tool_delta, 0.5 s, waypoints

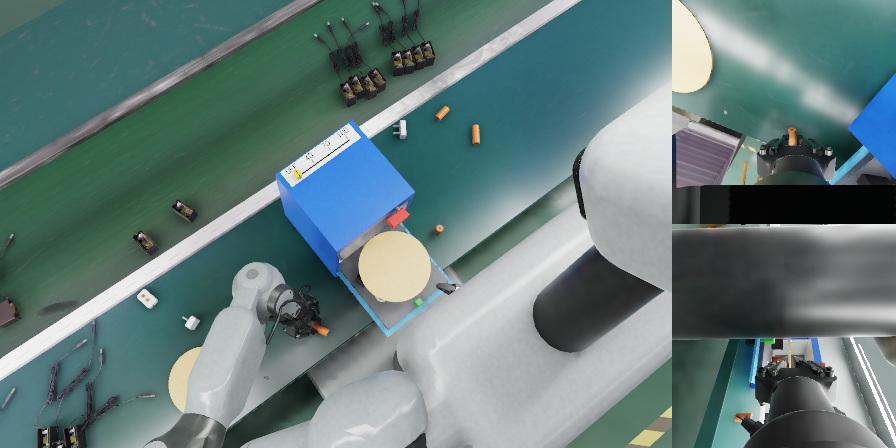R 231 1106 195, -96 0 29, 0 -100 0, 15. L -26 1227 123, 31 94 -14, 44 -1 90, 15. Camera 1242, 1 96 28, 100 -1 0

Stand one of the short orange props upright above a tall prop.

R462532504503482527499 L489507469497515508485
